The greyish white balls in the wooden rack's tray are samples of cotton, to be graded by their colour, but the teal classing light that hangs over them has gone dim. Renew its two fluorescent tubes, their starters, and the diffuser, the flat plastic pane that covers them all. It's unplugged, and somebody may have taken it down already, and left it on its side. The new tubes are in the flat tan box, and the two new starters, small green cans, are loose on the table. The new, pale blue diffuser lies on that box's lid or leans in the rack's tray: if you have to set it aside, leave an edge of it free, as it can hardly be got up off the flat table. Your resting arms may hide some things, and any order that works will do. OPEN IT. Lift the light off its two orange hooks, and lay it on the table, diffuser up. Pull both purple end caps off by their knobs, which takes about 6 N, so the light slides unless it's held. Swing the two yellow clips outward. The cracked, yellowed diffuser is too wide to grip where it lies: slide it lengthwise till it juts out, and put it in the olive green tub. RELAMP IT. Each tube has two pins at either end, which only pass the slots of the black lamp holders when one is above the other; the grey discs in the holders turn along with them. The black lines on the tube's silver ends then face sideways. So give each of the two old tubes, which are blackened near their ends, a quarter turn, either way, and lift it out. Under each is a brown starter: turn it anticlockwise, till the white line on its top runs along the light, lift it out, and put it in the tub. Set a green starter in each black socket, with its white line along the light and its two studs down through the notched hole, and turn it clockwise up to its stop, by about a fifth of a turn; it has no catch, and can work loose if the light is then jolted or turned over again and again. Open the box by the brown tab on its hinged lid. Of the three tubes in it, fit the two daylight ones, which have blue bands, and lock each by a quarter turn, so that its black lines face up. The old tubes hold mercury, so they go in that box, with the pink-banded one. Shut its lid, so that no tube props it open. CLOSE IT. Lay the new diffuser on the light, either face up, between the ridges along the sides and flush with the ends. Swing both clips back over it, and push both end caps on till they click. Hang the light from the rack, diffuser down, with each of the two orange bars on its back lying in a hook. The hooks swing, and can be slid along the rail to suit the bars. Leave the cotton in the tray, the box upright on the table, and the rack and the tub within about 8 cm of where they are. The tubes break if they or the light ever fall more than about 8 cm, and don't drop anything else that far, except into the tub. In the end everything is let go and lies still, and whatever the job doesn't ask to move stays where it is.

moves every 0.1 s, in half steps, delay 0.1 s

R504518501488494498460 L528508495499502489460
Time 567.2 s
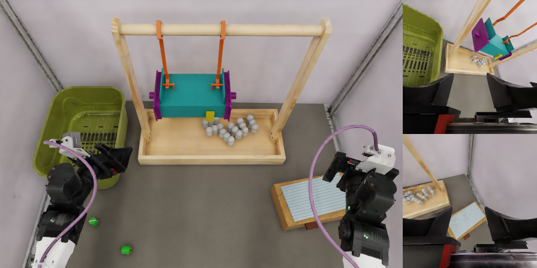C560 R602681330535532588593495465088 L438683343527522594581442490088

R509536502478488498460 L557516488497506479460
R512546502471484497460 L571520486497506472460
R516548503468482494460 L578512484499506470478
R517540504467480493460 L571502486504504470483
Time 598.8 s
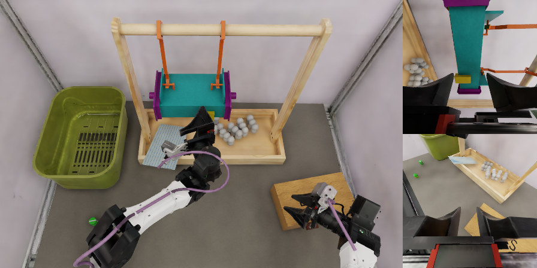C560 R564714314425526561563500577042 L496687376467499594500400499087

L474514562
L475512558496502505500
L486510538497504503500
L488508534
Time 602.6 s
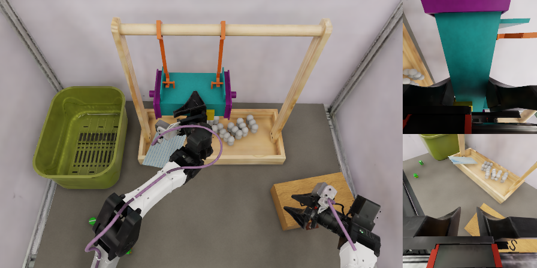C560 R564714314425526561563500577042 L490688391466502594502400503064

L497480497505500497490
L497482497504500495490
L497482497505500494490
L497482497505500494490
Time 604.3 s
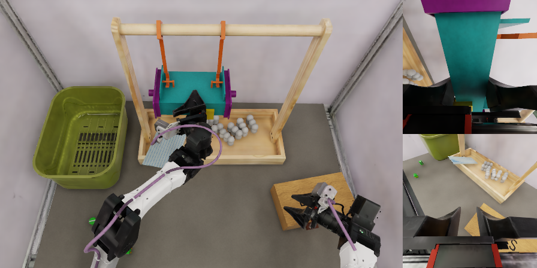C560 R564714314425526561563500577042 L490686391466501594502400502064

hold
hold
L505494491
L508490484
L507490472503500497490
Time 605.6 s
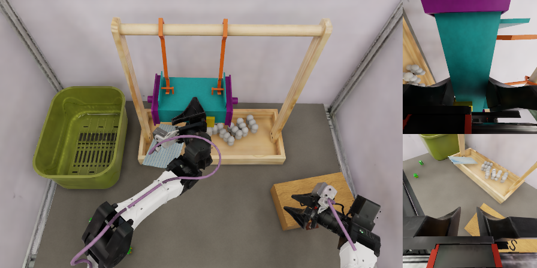C560 R564714314425526561563500577042 L490683382468500595501400501064

L500512469
L503512474
L505512475499498502490
L505512475
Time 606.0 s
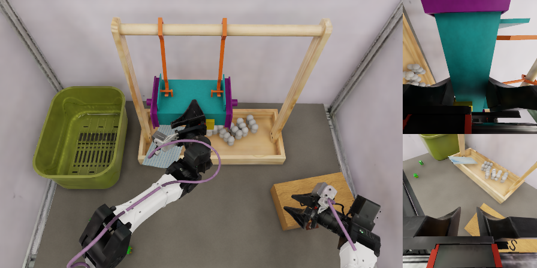C560 R564714314425526561563500577042 L490683379467500594500400500064

L505516473
L503516471
L504518477
L504518483
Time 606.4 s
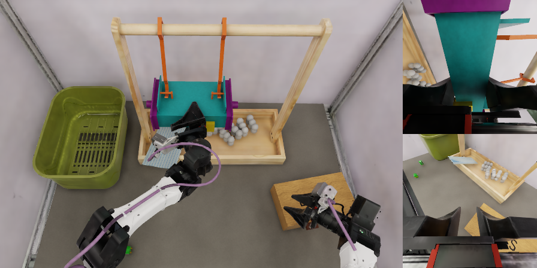C560 R564714314425526561563500577042 L490682376468500595500400500064

L505520488
L505520491
L505520491
L504520493
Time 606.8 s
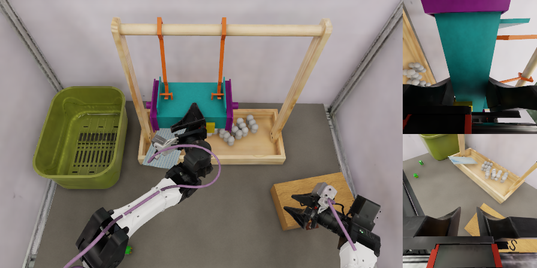C560 R564714314425526561563500577042 L490682376467500594500400500064

L504514495
L501510498
L500508500
L500508503
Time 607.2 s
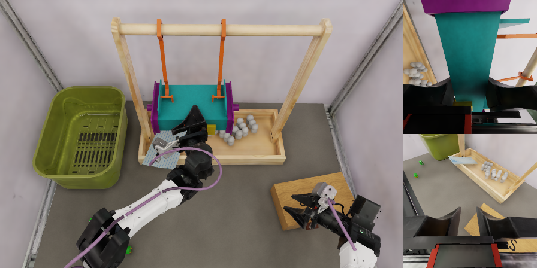C560 R564714314425526561563500577042 L491683375466500594500400500064

L500508503
L502506501
L502506501
L502506501
L502506501
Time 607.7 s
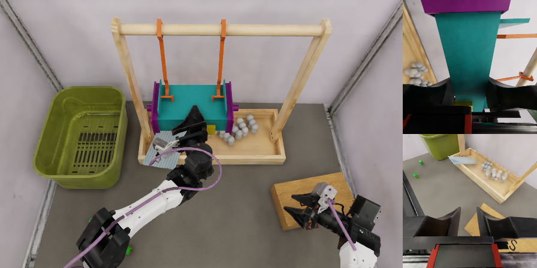C560 R564714314425526561563500577042 L491684374466500594501400500064

L502506501
L502506501
L502506501
L502504501
L502504501
L502504501
L498504483500498500490
L497504466
L495504449501496498490
L496490437504496495490
L492472425508494491490
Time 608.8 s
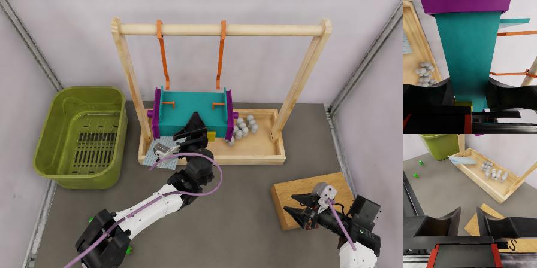C560 R564714314425526561563500577042 L491689369467502594505400504064

L485466418510494491490
L483472411510494500490
L486484408507496511490
L490490437505494512490
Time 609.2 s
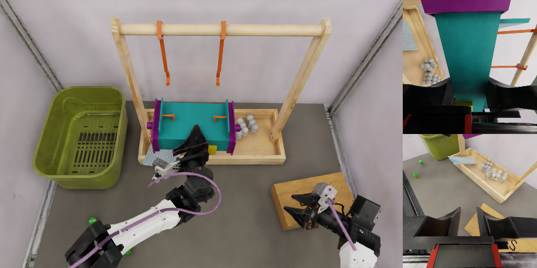C560 R564714314425526561563500577042 L491687356468499595506400501064

L496494458504498524490
L499494476502500535490
L499502479499502548490
L502510478497504557490
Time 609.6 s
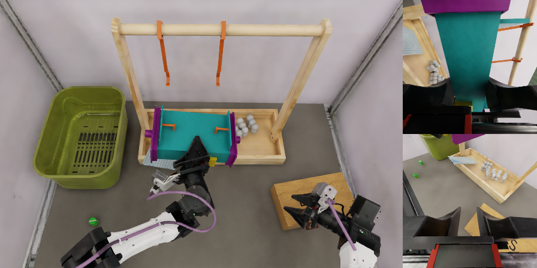C560 R564714314425526561563500577042 L491686350467494594516401500064

L508514478496504561490
L516518477494508563490
L521522478495508566490
L524528481494510570490
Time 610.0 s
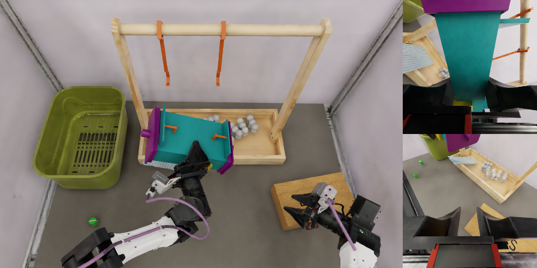C560 R564714314425526561563500577042 L489687345468489594542409504064

L527532483494512573490
L531536484494514576490
L537540484494516579490
L542540483496520580490
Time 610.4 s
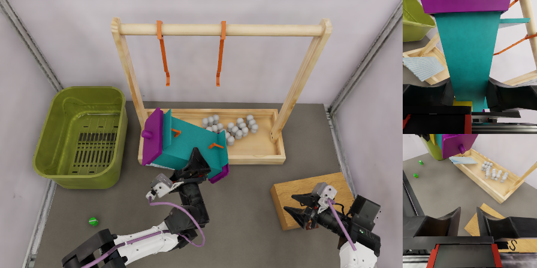C560 R564714314425526561563500577042 L487689342469487594561421509064

L547540484498522581490
L550540484498524581490
L551542485499524582490
L552542484499524582490
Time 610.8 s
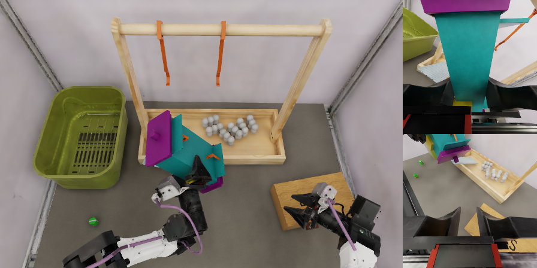C560 R564714314425526561563500577042 L487692338474485595581442512064

L551542483499524582490
L549540481500524581490
L547540481500524578490
L547538481500524578490
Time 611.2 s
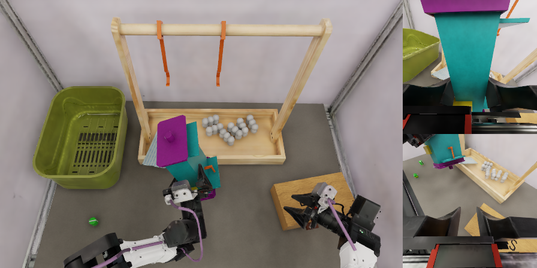C560 R564714314425526561563500577042 L489698334484484597596475511064

L544538482501524577490
L545538480501524577490
L544540479500524575490
L542540480500524575490
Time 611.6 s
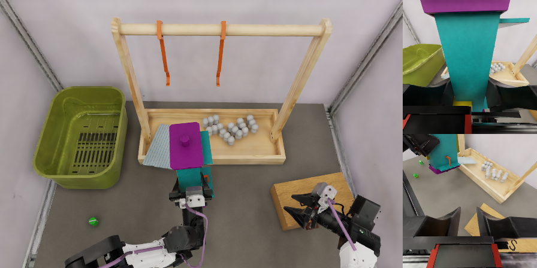C560 R564714314425526561563500577042 L490702331492484598600503508064

L540534486500522560490
L539534488500522557490
L537532489499520551490
L537534487499520551490
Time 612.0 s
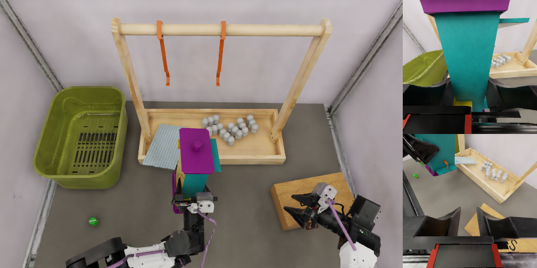C560 R564714314425526561563500577042 L491704329497485599598519505064

L536530491500520544490
L536528491500520541490
L533530491500520541490
L533532488498520543490
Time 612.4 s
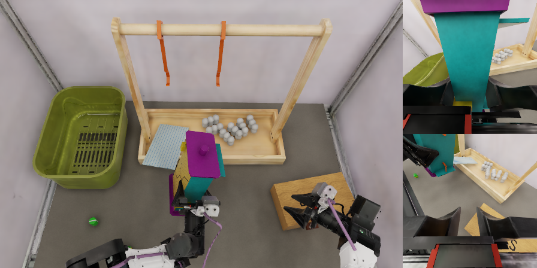C560 R564714314425526561563500577042 L492706327501486599595532503064

L534532487498520543490
L533526491501518537490
L529520496501516530490
L528518497501516524490
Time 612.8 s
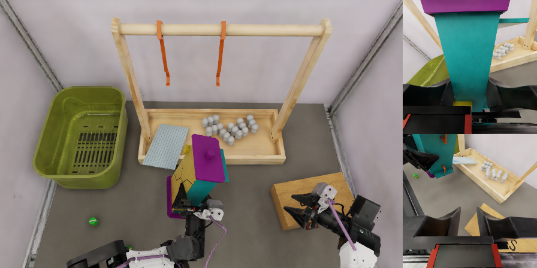C560 R564714314425526561563500577042 L493708326505488599592540501064

L527518499501514521490
L527518499501514521490
L527518499501514521490
L524518499500514518490
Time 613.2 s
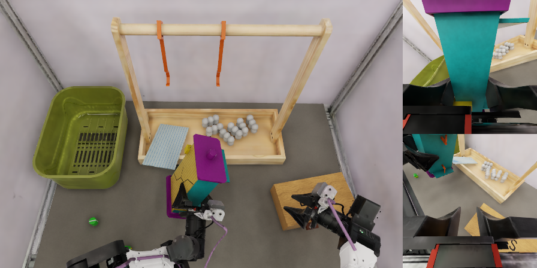C560 R564714314425526561563500577042 L493708326506488599590543500064

L521518499500512513490
L516516500500508510490
L510512500499504504490
L504508501
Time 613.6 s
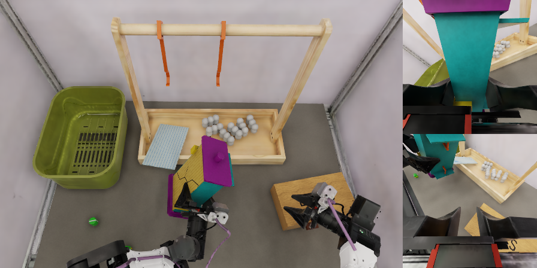C560 R564714314425526561563500577042 L496710325513488598587549494064

L499504502
L494500501
L494496501
L494496501
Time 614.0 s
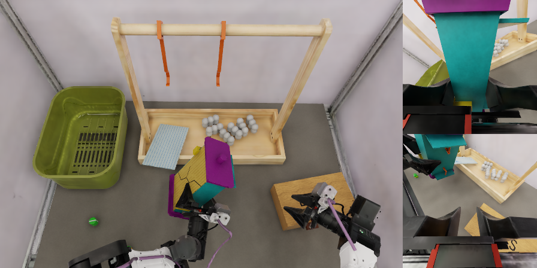C560 R564714314425526561563500577042 L496711325514489598586551494064

L494496501
L494496501
L494496501
L494496501
L494496501
L494496501
L494496501
L497506495498498514490
L498516490499500533490
L501526483498502550490
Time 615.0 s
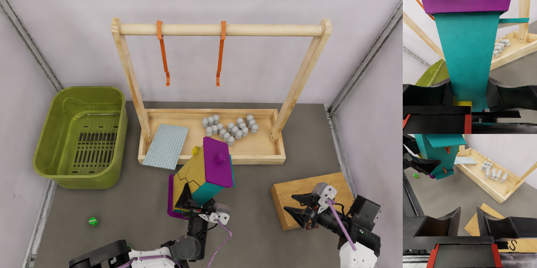C560 R564714314425526561563500577042 L496711325513489599586551494064

L502536478497504563490
L502544476494504570490
L502550476494502573490
L500552474494502576490
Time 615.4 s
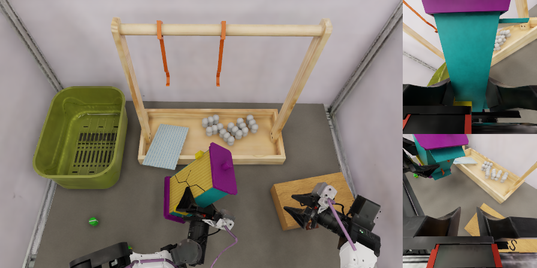C560 R564714314425526561563500577042 L496714322517493598574567492064

L499554473493502577490
L496560473493502580490
L495566475492502582490
L492570475493500583490
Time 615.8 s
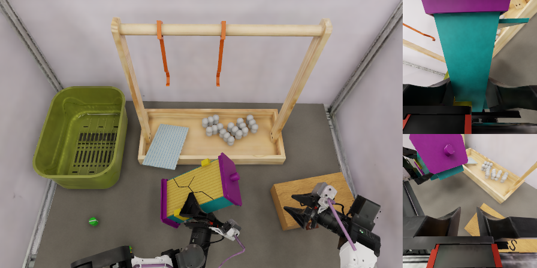C560 R564714314425526561563500577042 L498719318521500598553584489064

L492572475493500583490
L492572472495500581490
L490570471496500580490
L487564479499496561490
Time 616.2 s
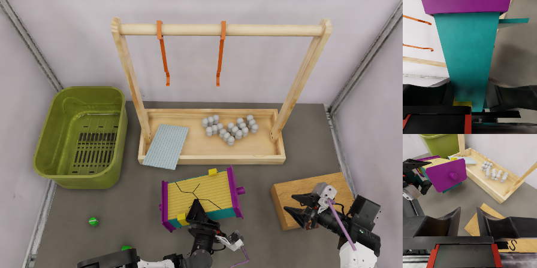C560 R564714314425526561563500577042 L500727314525509596525596485064

L483560486501494545490
L478552495502490533490
L476544498502490523490
L476530498503488515490
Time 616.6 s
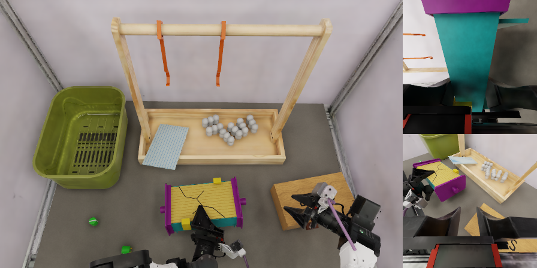C560 R564714314425526561563500577042 L501736312526515595507598483064

L474520500503488513490
L476514501503488513490
L476512501504488511490
L476516501504488511490
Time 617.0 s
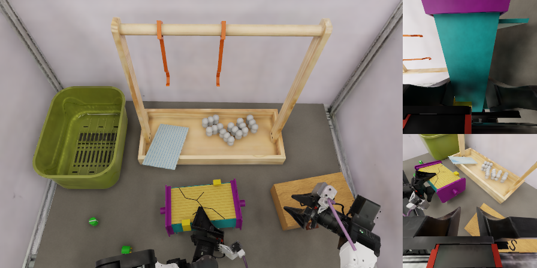C560 R564714314425526561563500577042 L501739312526516595506598482064

L476520501504488511490
L474522500504488514490
L474520500504488514490
L474514500504488514490
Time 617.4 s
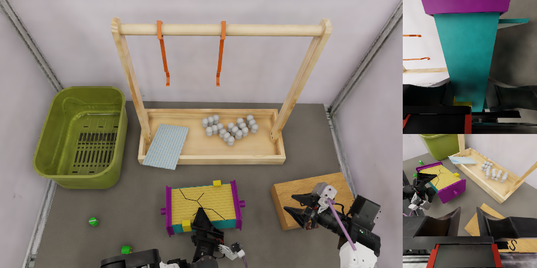C560 R564714314425526561563500577042 L501741312526515595506598482064

L472510500503488513490
L473516495503488513490
L472522493502488510490
L472522493502488510490
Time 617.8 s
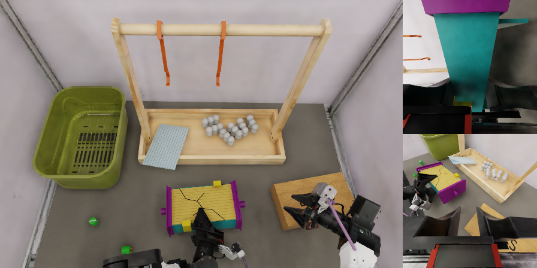C560 R564714314425526561563500577042 L501741312526515595506598483064

L474524491501488511525
L473526488501488511525
L473528488500488513524
L475536487498490514500
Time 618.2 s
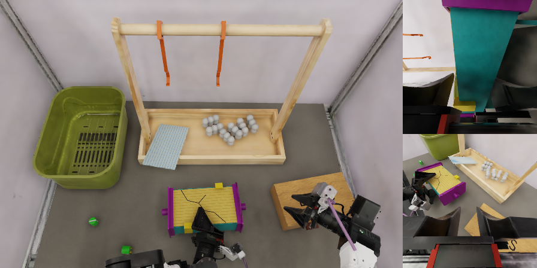C560 R564714314425526561563500577042 L501741311525513596507599485087

L475538487497490516500
L476538485497492516500
L476536488497492516500
L476534491497492516500
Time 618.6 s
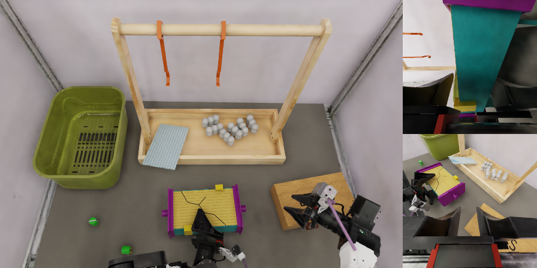C560 R564714314425526561563500577042 L501742310524513596507599485088

L475532492497492516500
L477530494497492516500
L477530494497492516500
L477530494497492516500
L477528494497492516500
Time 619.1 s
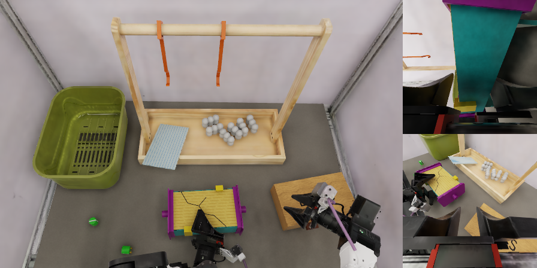C560 R564714314425526561563500577042 L501743310524513596508599485088

L480524496499494517500
L480516499498494514500
L486514501498496512500
L492514501500500510500
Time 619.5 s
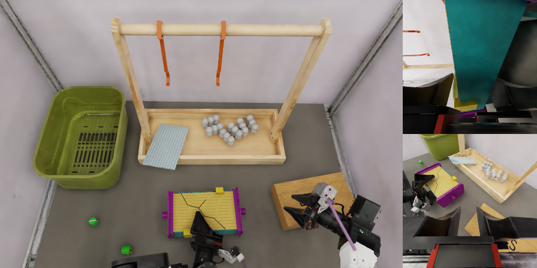C560 R564714314425526561563500577042 L499744309520514597505599485088

L497510500499502507500
L502508501
L504502501
L506498499
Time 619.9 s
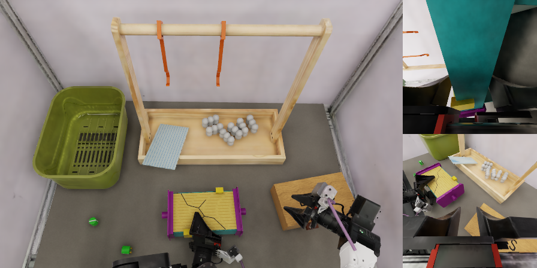C560 R564714314425526561563500577042 L498746309519515597502599484088

L506498499
L506498499
L504498501
L506498499
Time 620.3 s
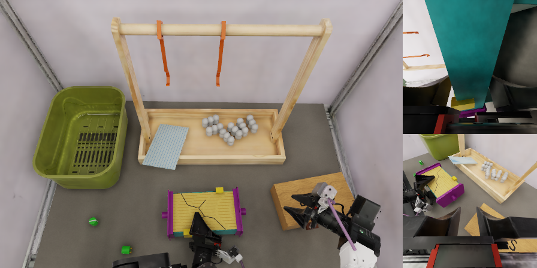C560 R564714314425526561563500577042 L498746309519515597501599485088

L506498499
L506498499
L504498501
hold
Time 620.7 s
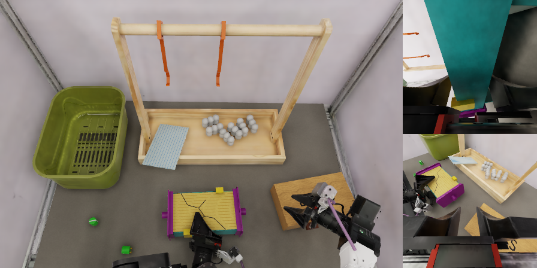C560 R564714314425526561563500577042 L498746309520515597500599484088

hold
hold
hold
R485522496499484492500 L493498486500496500500
R471540491499468486500 L483500473500494500500
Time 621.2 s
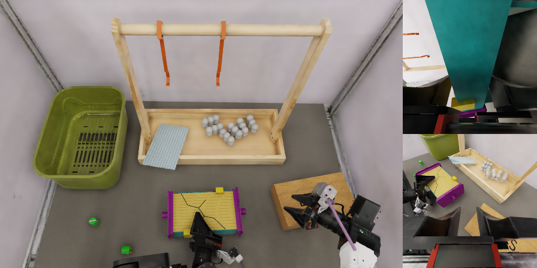C560 R564714314425526561563500578042 L498746309521515597501599484088

R460556492498456480500 L476500457499492502500
R453566494499448476500 L468500442499492502500
R454568493499446473500 L460496438499490502500
R454562493502444473500 L459488440500488500500
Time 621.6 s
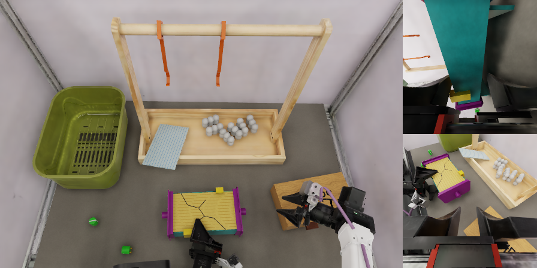C560 R558722315416532544546500589042 L498748302522517596498599483088

R455562494500444474500 L468480442503490497500
R455566491498444475500 L476476441504494495500
R454568496496446476500 L478480461504494495500
R456566505498450477500 L477484481504492498500
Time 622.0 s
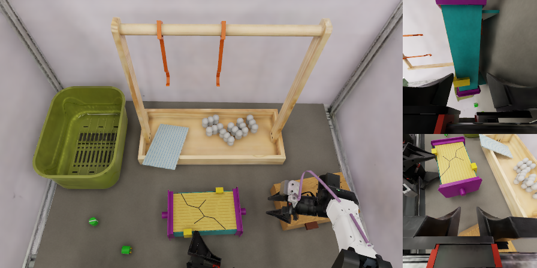C560 R551732316411541519519497598042 L498746292524517595499598483088

R446560499496458483500 L474486500504488498500
R436556489495468488500 L475486505504488498500
R443542484494478492500 L478484505504488498500
R466526490497490495500 L472454505505488504500
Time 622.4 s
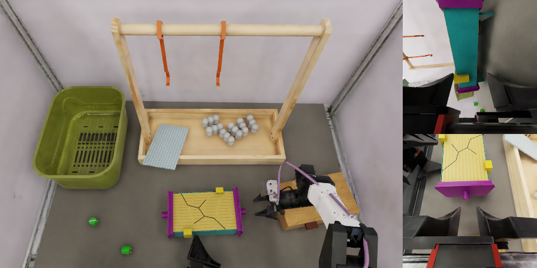C560 R541740317411546498497498600042 L497747290525517595499598482088

R491522490494498495500 L468426504504490511500
R502520488491502495500 L475432502502492510500
R503518484491500495500 L482426503498490499500
R504518483490502497500 L489432501496488492500
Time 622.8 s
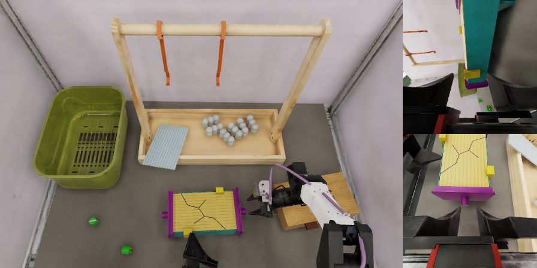C560 R538741318412547497494495600042 L494737290522517596500599483088

R505516481490500497500 L490444500495490493500
R504514483490500497500 L486458501491482482500
R502510488494500498500 L480480502487474479500
R500506490 L477498499481468473500
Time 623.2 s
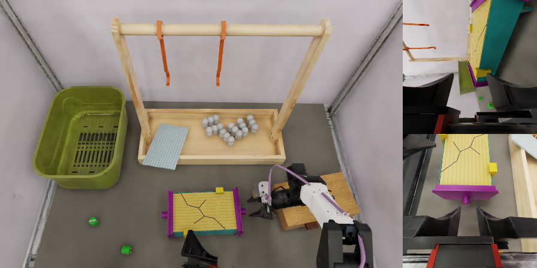C560 R538742316412548496494498600042 L494728290518519596510597479088

R501502493 L470508499476464472500
L461520496474462475460
R498496499 L457526495472462477460
R498496499 L462526492471464473469
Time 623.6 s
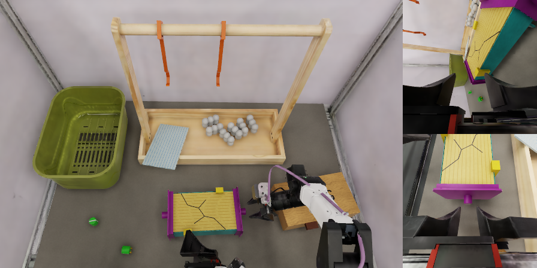C560 R539743315413549495494500600042 L495725290508526596532591473063

L468522492472464469500
L476520491471464466500
L485518490470464464500
L489520488470464464500
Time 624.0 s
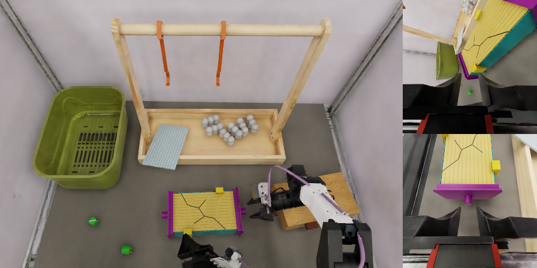C560 R539743315413549495494500600042 L492726290498538592557577470046

L490520487468464466500
L490520487468464466500
L490518487468466466500
L490518487468466466500
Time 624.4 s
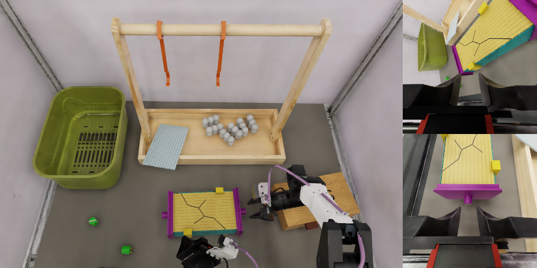C560 R539743315413549495494500600043 L492727289493549587574561471046

L492512485467466465500
L494504485468466460500
L497496485469466459500
L497494485470468457500
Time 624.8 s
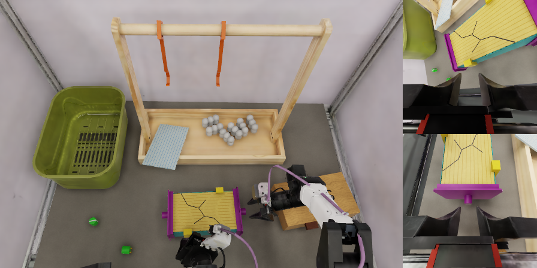C560 R539743315413549495494500600043 L491729289489561578587544478046

L498494483469468459500
L499496486469468459500
L500498484469468459500
L500500490471470460500
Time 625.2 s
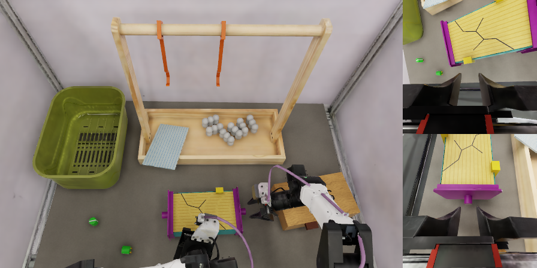C560 R539743315413549495494500600043 L490728288491572569597523489046

L499500492472474461500
L497512497479480472500
L496524499483488483500
L497530500486494491500
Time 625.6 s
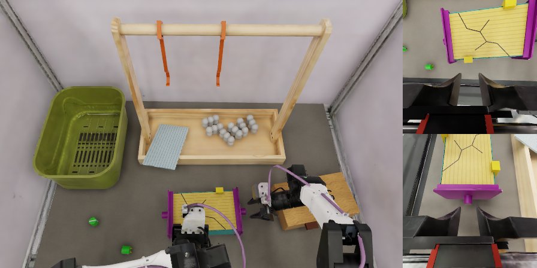C560 R539743315413549495494500600043 L489726289496579561600505501046

L499532502488496495500
L497526503490498497500
L498522506493498496500
L496522505493498496500
